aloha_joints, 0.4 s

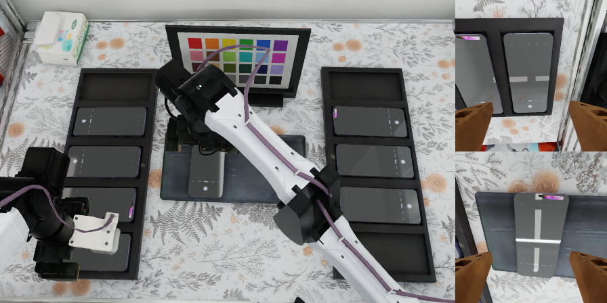R joints 45 161 171 -93 0 44, 371 74 70, 7 8 -99, 1 -100 -8, 91. L joints -2 67 45 -70 0 89, 159 296 94, -3 -2 -100, -100 0 3, 88. Camera -6 -3 863, 42 3 -91, 2 -100 -2
[-0.030, 1.163, 0.783, -1.218, -0.004, 1.545, 0.90, 0.793, 2.818, 2.979, -1.623, 0.002, 0.774, 0.93]

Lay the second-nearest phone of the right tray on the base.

[-0.030, 1.163, 0.783, -1.218, -0.004, 1.545, 0.90, 0.793, 2.808, 2.970, -1.666, 0.001, 0.772, 0.94]
